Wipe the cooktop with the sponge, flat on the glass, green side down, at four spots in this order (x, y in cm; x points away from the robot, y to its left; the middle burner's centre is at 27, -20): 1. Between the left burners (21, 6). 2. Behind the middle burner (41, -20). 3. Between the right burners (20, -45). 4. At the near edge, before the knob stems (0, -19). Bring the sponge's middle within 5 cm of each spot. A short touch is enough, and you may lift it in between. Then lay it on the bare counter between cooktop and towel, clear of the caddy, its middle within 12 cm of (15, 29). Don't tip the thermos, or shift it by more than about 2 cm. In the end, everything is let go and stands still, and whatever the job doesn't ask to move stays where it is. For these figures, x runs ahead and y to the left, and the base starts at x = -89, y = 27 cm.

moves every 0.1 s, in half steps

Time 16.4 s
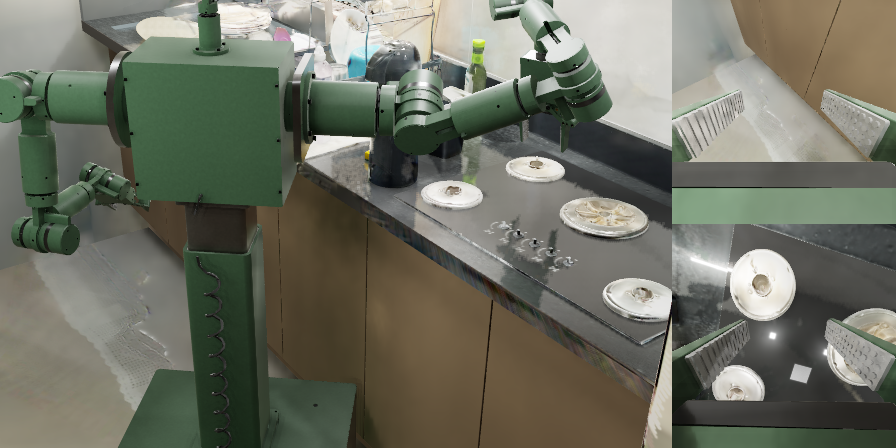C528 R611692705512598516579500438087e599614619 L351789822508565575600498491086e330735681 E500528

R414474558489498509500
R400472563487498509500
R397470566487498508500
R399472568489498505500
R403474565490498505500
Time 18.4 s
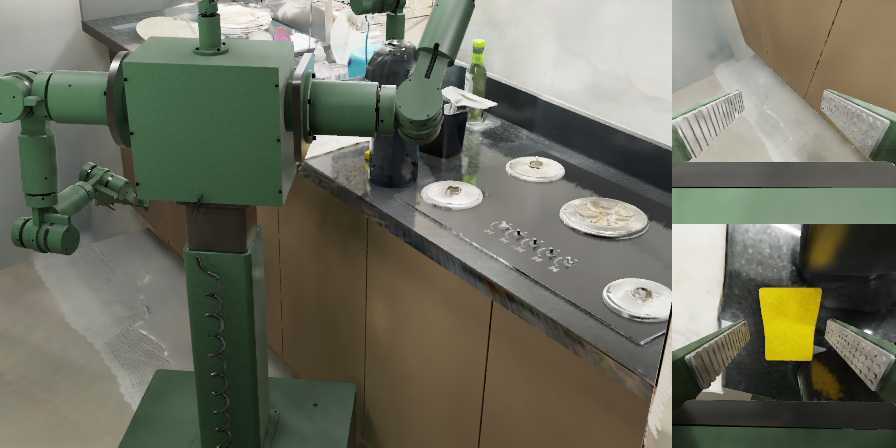C528 R532708748500600500580500440087e558581691 L351789822508565575600498491086e330735681 E500528

R502506498
hold
hold
R497512494500502500500
R495528487
R497528490
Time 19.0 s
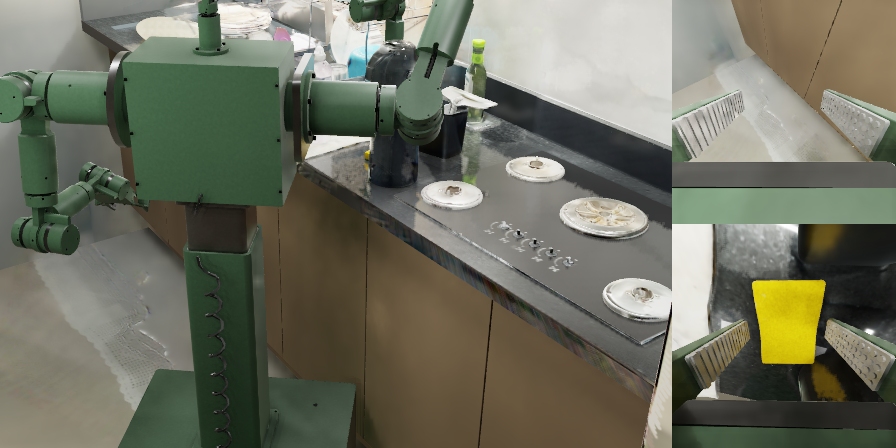C528 R531712747500600500579500439087e557581692 L351789822508565575600498491086e330735681 E500528

R500524496
R500512498500502500475
R502502498500502500475
R500498500500500500481
R500500500500500500494
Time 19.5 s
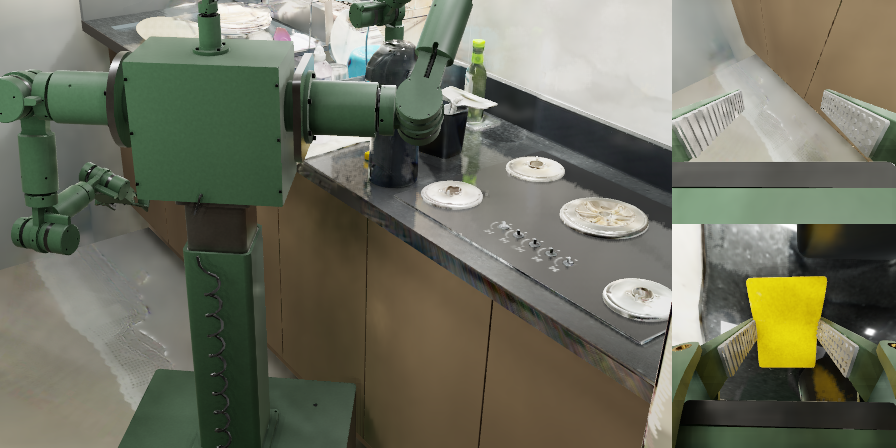C528 R531714746500600500579500438068e557582693 L351789822508565575600498491086e330735681 E500528

R500500500500500500494
R500500500500500500494
R496482502500502500508
R495464507
R486446516500506500500
R476434519500510500500
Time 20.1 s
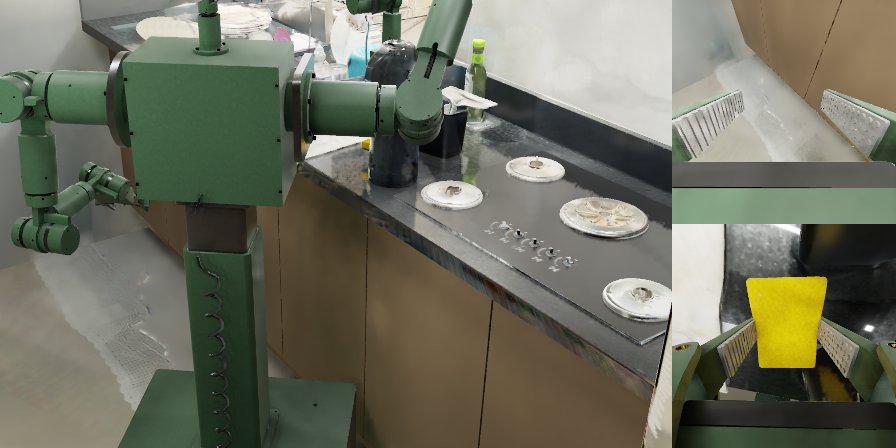C528 R529706748500600499577500436068e556581691 L351789822508565575600498491086e330735681 E500528

R468430524502514500500
R467430526502520500500
R470430523500526500500e490496501
R476432523500528500500e496500502
R504438520500532502500
